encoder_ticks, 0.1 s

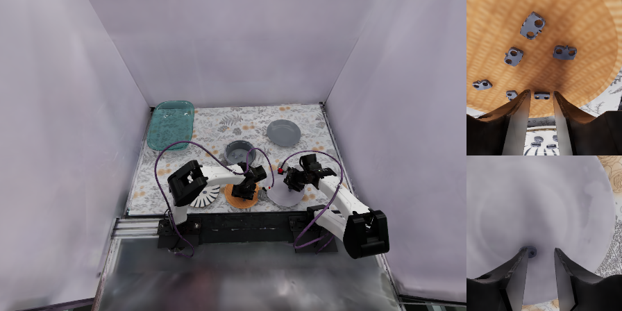R joints 8 57 27 -37 -25 -53, 185 -230 42, 28 47 -84, 91 -40 8, 30. L joints -65 108 70 -52 0 40, 150 36 21, -1 0 -100, -97 25 1, 26. Camera -179 38 941, 51 1 -86, -2 -100 -2
2145,2700,2360,1627,1764,1441,30,1304,3279,2847,1462,2049,2499,26

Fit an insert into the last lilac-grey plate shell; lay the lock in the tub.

2144,2697,2350,1623,1763,1441,29,1304,3279,2847,1462,2049,2499,26
